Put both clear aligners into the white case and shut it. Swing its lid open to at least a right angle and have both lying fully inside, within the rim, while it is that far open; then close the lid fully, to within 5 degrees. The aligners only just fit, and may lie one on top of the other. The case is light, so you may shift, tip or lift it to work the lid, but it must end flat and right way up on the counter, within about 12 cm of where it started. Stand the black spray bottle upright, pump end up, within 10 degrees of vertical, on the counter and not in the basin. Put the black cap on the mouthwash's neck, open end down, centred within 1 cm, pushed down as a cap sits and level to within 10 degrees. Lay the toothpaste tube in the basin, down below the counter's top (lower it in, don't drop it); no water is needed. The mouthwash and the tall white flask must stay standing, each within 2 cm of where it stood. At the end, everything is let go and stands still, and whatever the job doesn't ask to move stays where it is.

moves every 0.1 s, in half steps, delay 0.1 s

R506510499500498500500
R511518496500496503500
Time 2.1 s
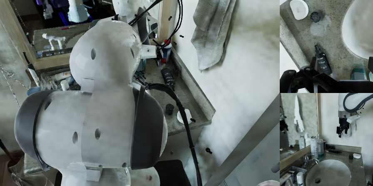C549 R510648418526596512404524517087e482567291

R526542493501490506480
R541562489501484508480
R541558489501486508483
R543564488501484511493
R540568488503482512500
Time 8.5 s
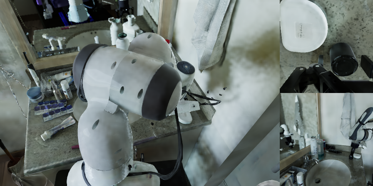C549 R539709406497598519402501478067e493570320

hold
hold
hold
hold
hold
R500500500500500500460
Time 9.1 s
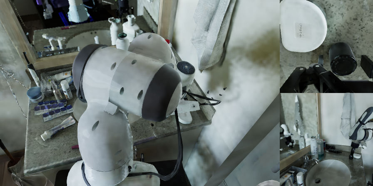C549 R539708406496598519402501478067e493570320

R500500500500500500460
R500500500500500500460
R500500500500500500460
R500500500500500500460
R500502500500500500460
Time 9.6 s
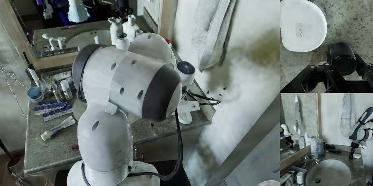C549 R539708406496598519402501478042e493570319

R500486500500500500460
R500472500500500500460
R492440517502502501490
R484412530502504501490
R471394559506506502490
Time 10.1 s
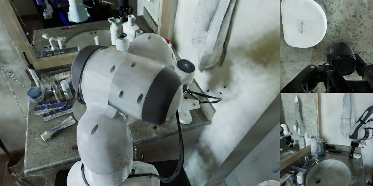C549 R538703408497598520402501479042e492569316

R461386582509508502490
R452388597512510501490
R447394606512510501490
R446400610510510500490
R448404612509512502490
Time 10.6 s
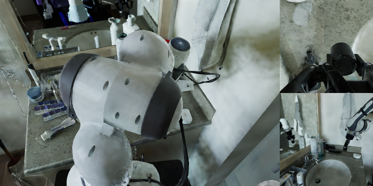C549 R529681425497595531401502484042e490567309

R452406613507512501490
R454406614507512501490
R455408615508512499490
R454412619508512499490
R456416623508512499490
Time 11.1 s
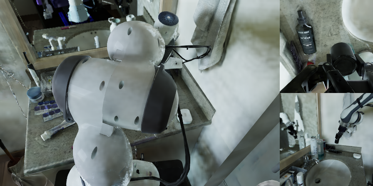C549 R518661444497591541400501491042e488568311

R457420626506512499490
R457422629506512499490
R457422632507512498490
R456422633507512498490
R455422635507512498490
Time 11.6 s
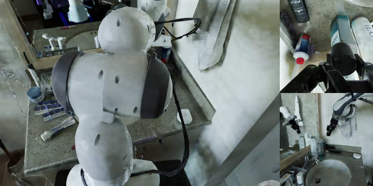C549 R509641464499587550400500498042e486569318

R455430632507512498490
R456438631507512498490
R471474602502510497490
R484506572498508496490
R496528548495506496490
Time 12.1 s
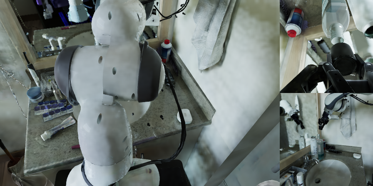C549 R501628481500583556400499503042e485571327

R500536536495504496490
R499534530497504495490
R499528527
R499522527
R499518524
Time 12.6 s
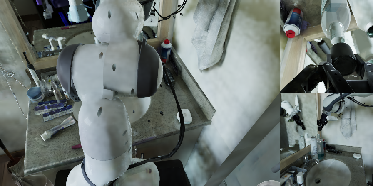C549 R501632483501584555400499504042e484573330

R499516524
R499516524
R499516524
R497514523
R499510517
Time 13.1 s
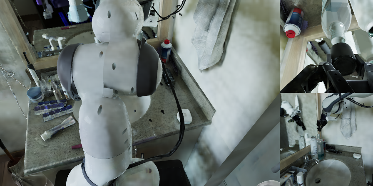C549 R501633484502584554400500505042e484573332

R503504510
R505498504
R505496497
R502496494
R501498493
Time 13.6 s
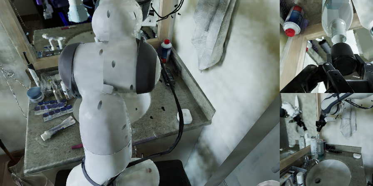C549 R501634487504584555400501505042e483574334

R498500493
R498500493
R498500493
R498500493
R498500493
R498500493
R499500494
R501500493
R501500493
R501502493
R499502494
R499502494
hold
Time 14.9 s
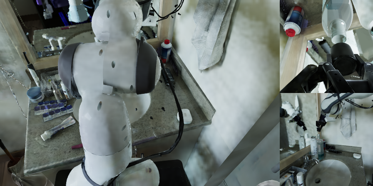C549 R501634486504584555400501505042e483574334

hold
hold
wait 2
R500514497497498500490
R499528494
R498540493
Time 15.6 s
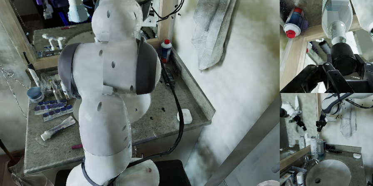C549 R501635485503585553400501505042e484574333

R499546494
R500534500
R499526504
R498522509
R499514512
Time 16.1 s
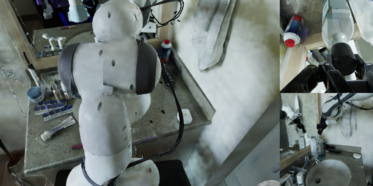C549 R501642483503586551400501506042e484574333

R497508513
R498502519
R497500523
R498500529
R497500536
R499500537
R498500542
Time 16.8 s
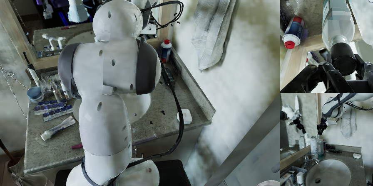C549 R501643483504586551400501506042e483574334

R500500546
R498502547
R500502546
R499502540
R499502537
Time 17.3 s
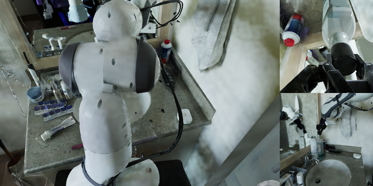C549 R501643486504585552400501505042e483575335

R498502532
R499502530
R498502529
R498500529
R499502527
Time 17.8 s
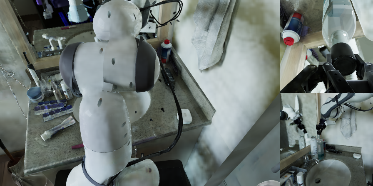C549 R501643487504585552400502505042e483576337

R500502520
R502502514
R501498506
hold
R498496499
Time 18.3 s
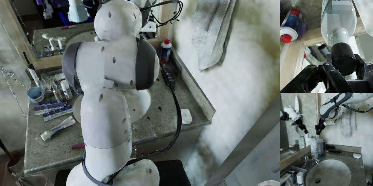C549 R501643490503585553400501504042e483577339

R500498497
R498498496
R498500496
R499500494
R499500494
R499500494
R499500494
R499500494
R499500494
R499500494
R499500494
R499500494
R499500494
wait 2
R500504500
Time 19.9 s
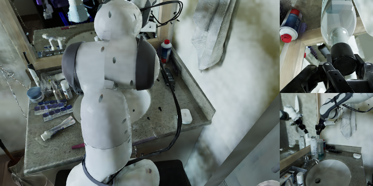C549 R501643489503585553400501504042e483577339

R500510503
R500512503
R499516504497500500490
R499520504494500501490
R501518506
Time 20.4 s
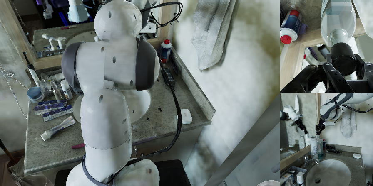C549 R501644489503585553400501504042e483577338

R502520507492500501490
R503522510487500500490
R501524511476502501490
R503524515466502501490
R507522521462502500490
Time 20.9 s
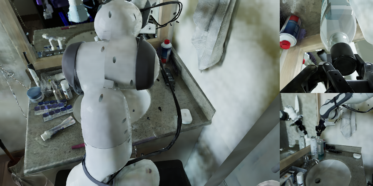C549 R500647487501589545400500503042e483579341

R507522526459502501490
R511524529457504499490
R509526530457504499490
R509528530471506498490
R509530530482506496490
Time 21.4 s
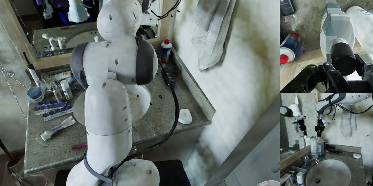C549 R500649487500597523400499502042e484585351

R507528523490506497490
R506526515494506498490
R505526509493506499490
R507528508494506498490
R507528508494506498490
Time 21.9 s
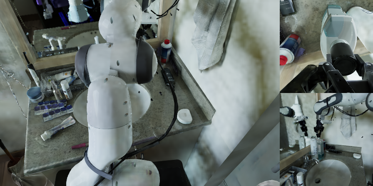C549 R500651489500598522400500502042e484589355

R507528508494506498490
R507528508494506498490
R507528508494506498490
R507528508494506498490
R505528507494506498490
R505528507494504498490
R505528507494504498490
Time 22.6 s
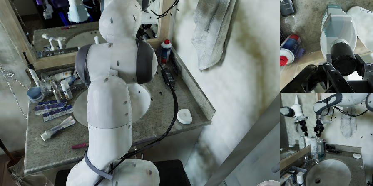C549 R500651489500598521400499503042e484590355

R503514502494504498520
R500500500494504498520
R500496497494504498520
R501490498496504499513
R503470487497504498505
